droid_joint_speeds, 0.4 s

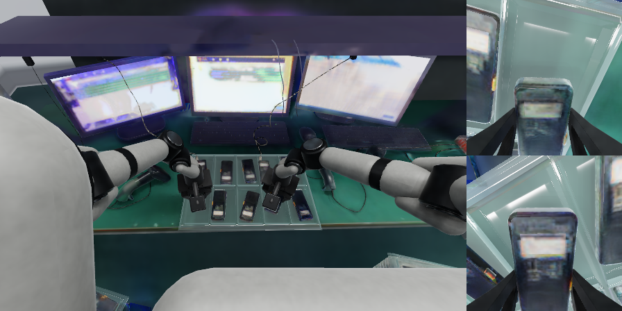R joints -36 23 -56 -69 -57 -26 -63, 500 -86 49, 1 0 -100, 44 90 1, 45. L joints -40 25 -53 -57 -72 -48 -45, 503 177 45, 1 0 -100, -22 98 0, 46. Torso joints 707. Base. Camera 63 61 693, 70 0 -72, 0 -100 0

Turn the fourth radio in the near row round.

[0.07, 0.08, -0.02, -0.22, 0.19, 0.60, -0.14, 1.00, 0.02, 0.00, 0.05, -0.02, 0.34, 0.30, -0.23, 0.99, 0.000, 0.000, 0.000, 0.000]
